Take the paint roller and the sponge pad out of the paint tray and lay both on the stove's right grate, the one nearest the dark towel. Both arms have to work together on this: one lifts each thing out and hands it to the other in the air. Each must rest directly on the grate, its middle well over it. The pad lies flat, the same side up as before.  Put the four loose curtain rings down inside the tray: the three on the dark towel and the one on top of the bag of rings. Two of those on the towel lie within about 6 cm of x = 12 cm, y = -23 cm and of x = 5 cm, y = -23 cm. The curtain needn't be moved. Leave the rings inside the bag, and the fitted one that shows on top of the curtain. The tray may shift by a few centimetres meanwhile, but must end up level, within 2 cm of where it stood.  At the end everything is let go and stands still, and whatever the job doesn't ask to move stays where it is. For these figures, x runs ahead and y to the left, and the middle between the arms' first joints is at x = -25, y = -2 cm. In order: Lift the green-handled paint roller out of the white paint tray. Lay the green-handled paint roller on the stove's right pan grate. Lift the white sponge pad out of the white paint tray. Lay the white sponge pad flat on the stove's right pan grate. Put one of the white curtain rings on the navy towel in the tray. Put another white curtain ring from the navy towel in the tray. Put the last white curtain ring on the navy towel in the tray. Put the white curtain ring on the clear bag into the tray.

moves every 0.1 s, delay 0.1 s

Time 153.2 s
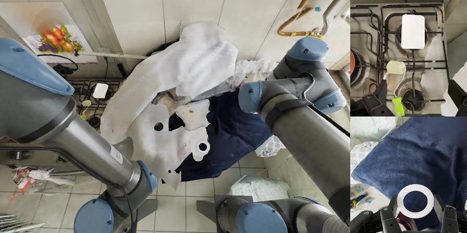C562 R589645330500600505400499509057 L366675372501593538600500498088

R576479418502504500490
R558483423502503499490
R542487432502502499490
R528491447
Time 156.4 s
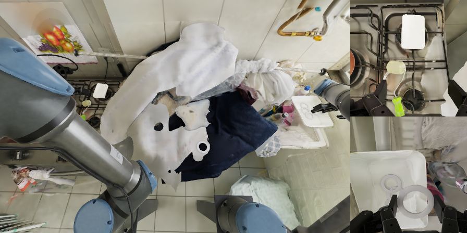C562 R709705360498598519400499497057 L366675372501593538600500498088

R527561497501498500490
R518547496
R511529497
R504513499
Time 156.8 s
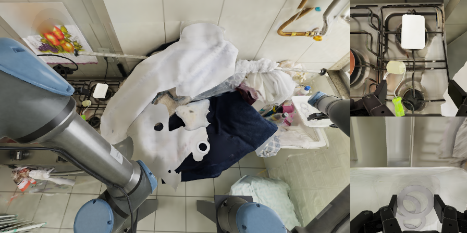C562 R719725359498598521400499495057 L366675372501593538600500498088

R501504500
hold
hold
hold
R500501500500500500520
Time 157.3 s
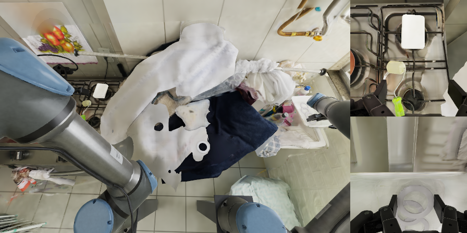C562 R719727359498598521400499495057 L366675372501593538600500498088

R500501500500500500520
R500501500501500500520
R500500500501500500509
hold
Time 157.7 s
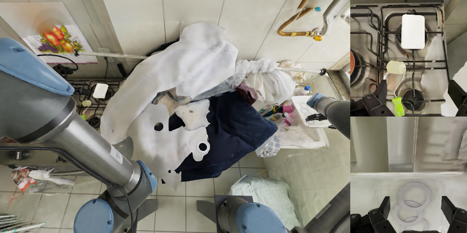C562 R719727359498598521400499495077 L366675372501593538600500498088

hold
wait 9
R501477509
R501427528
R497379542
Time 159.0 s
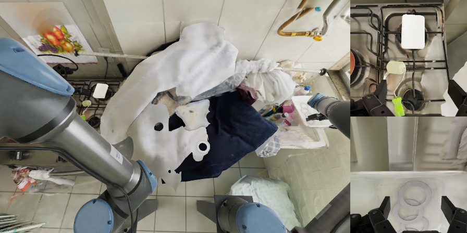C562 R720723360498598521400499495077 L366675372501593538600500498088

R493384538
R494436519
R497483506
R499500501
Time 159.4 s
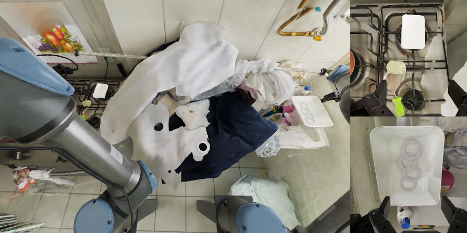C562 R718690371498598521400499495077 L366675372501593538600500498088

R499501501
hold
hold
hold
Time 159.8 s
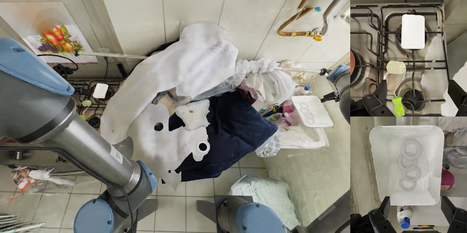C562 R718690371498598521400499495077 L366675372501593538600500498088

hold
hold
hold
hold
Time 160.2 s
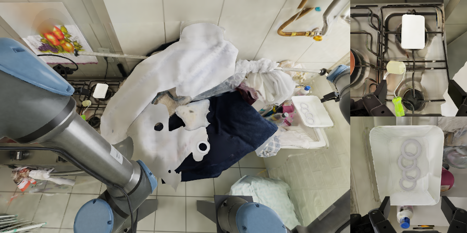C562 R718690371498598521400499495077 L366675372501593538600500498088

hold
hold
hold
hold
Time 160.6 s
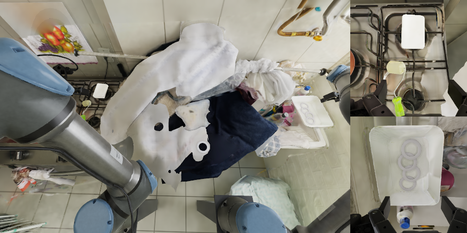C562 R718690371498598521400499495077 L366675372501593538600500498088

done
